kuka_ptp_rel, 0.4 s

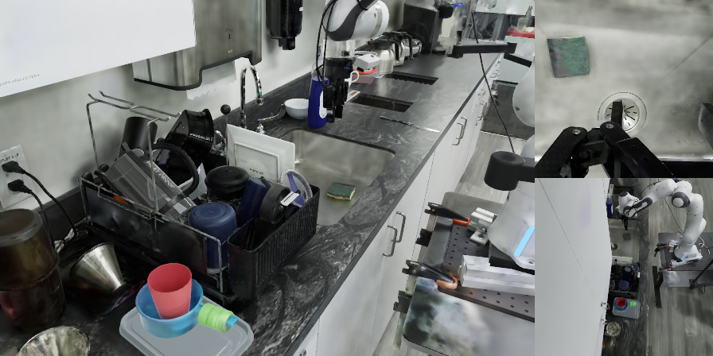R joints -39 20 14 -117 1 129 -26, 516 -229 315, -7 13 -99, 3 99 13, 59. Camera 159 918 776, 39 -78 -49, -89 -45 1

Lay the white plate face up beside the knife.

PTP_REL {A1 2.39, A2 -11.58, A3 3.15, A4 -2.86, A5 8.18, A6 -6.54, A7 3.64}
GRIP(40.2)
